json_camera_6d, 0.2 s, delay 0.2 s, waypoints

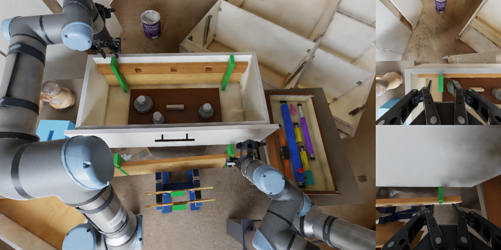R 216 146 852, -6 -4 100, 100 -7 5, 52. L -334 -302 831, -3 27 96, 100 -2 3, 52. Camera 1476, 2 -37 -93
{"right": {"position": [0.216, 0.146, 0.852], "rotation": [-0.070, -0.997, -0.042, 0.996, -0.073, 0.054], "gripper": 0.052}, "left": {"position": [-0.334, -0.302, 0.831], "rotation": [-0.032, -0.963, 0.267, 0.999, -0.024, 0.033], "gripper": 0.052}}

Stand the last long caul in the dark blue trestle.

{"right": {"position": [0.196, 0.087, 0.775], "rotation": [-0.066, -0.997, -0.043, 0.996, -0.068, 0.054], "gripper": 0.052}, "left": {"position": [-0.334, -0.302, 0.830], "rotation": [-0.032, -0.963, 0.268, 0.999, -0.023, 0.034], "gripper": 0.052}}
